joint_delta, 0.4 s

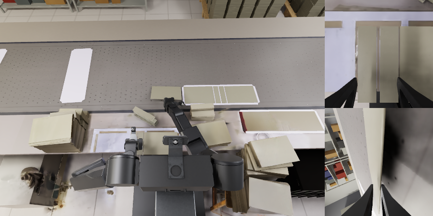R joints -31 -8 21 -56 -108 -25 -11, 613 23 55, 84 26 -48, -50 2 -86, 11. L joints 4 -43 -54 126 26 62 -64, 273 223 65, 45 1 -90, 1 -100 -1, 55. Camera -159 43 1249, 50 0 -86, 0 -100 -1

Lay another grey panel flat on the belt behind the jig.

R522505510474501481490516 L500501500500500500500501
